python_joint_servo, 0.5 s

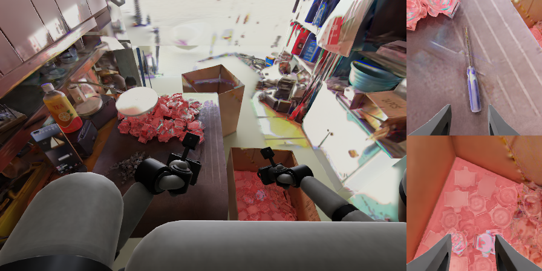R joints 1 32 -20 -90 22 35 -5, 510 -212 261, 54 20 -82, 34 -94 0, 37. L joints 22 38 -16 -149 30 63 19, 419 96 449, 64 -24 -73, -39 -92 -3, 33. Torso joints 496. Base. Camera 62 57 968, 69 0 -72, 1 -100 1
right.servo_j([0.025, 0.566, -0.346, -1.566, 0.380, 0.602, -0.093])
right.gripper.move(0.037)
left.servo_j([0.386, 0.666, -0.282, -2.603, 0.521, 1.104, 0.334])
left.gripper.move(0.033)
torso.move(0.496)
base.move(0.000, 0.000, 0.000)

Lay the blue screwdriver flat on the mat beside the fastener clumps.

right.servo_j([0.017, 0.540, -0.345, -1.497, 0.351, 0.561, -0.121])
right.gripper.move(0.038)
left.servo_j([0.406, 0.438, -0.294, -2.580, 0.355, 1.275, 0.309])
left.gripper.move(0.034)
